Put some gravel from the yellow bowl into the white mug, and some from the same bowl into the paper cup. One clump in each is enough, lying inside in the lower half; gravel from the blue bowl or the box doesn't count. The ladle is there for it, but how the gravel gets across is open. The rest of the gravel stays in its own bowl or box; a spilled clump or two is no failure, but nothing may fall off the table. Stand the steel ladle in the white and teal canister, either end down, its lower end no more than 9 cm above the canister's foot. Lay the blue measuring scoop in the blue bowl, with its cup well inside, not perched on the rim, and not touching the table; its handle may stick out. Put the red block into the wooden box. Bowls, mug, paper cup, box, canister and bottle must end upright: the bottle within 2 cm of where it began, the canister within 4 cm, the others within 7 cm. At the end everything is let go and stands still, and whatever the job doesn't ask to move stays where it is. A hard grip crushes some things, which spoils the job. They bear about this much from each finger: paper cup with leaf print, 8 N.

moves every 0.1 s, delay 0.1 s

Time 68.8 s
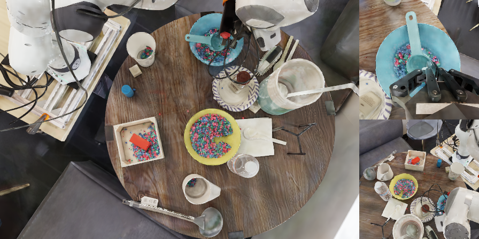C584 R531719345454588514519494598005e446639335

R498500496499503500496
R498500496499503500496
R498500496499503500496
R498500496499503500496
R498500496
R497500497
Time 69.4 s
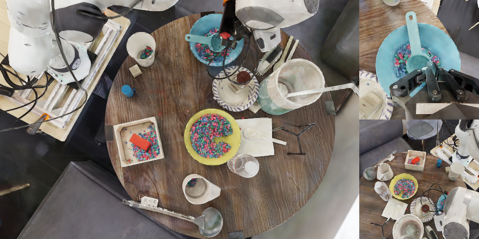C584 R532719345455588515521494598005e446639335

R497500499
R497500500
R497500500
R497500500
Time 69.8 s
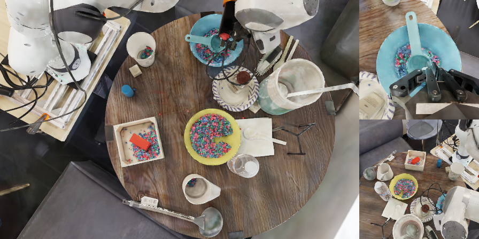C584 R532719344455588516522494597005e445639334

R498499500
hold
hold
hold
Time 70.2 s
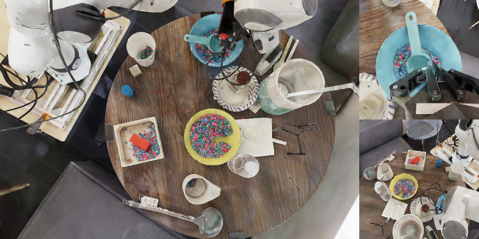C584 R531719344454588515522494597005e445638334

hold
hold
hold
hold
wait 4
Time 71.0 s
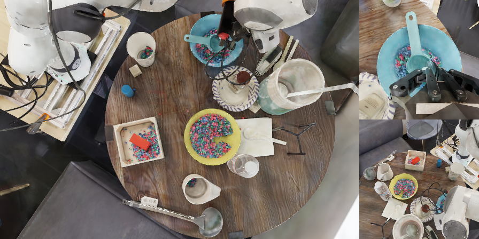C584 R531719344455588515522495597005e445638334

R500500500500500500518
R500500500500500500518
R505491499500500500517
R509482497500500500508
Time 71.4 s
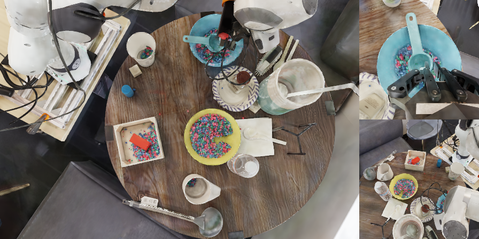C584 R531719344455588515522495597018e445638334

R515464496
R520450495
R522442496
R523440498
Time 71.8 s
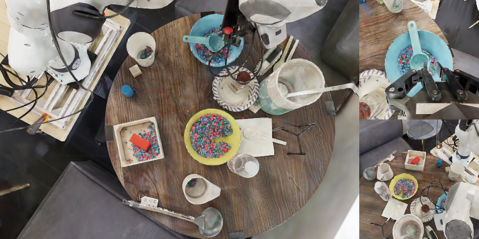C584 R533707343456588515522495597023e446640334

R526460494
R528481492500500500500
R526500493
R521506495e539562499
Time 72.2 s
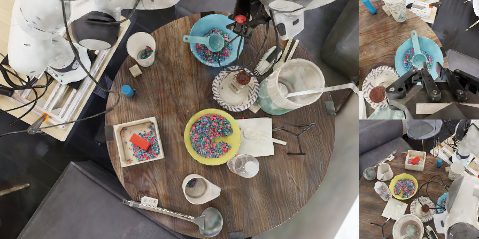C584 R537693342455588514522496597023e454648334

R513506497e528547500
R507504500e520536500
R505503502e515529499
R504504504500496500500e512523498
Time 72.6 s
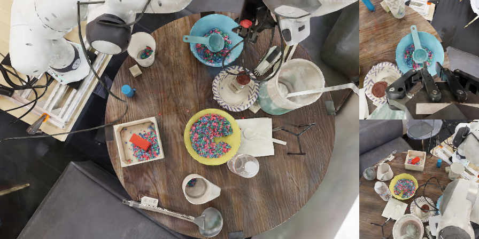C584 R540693340456588516525495597023e460658334

R504505504500496499500
R504502501500497499500
R503496498
R502492497
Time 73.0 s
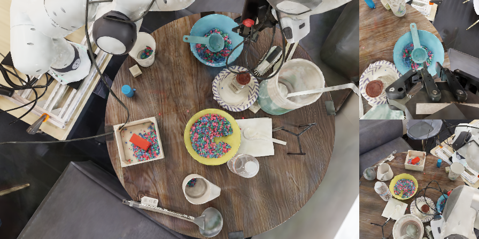C584 R541696341454588514522496598023e463664335

R501491498
R500493499e496492495
R499497499e496493496
hold
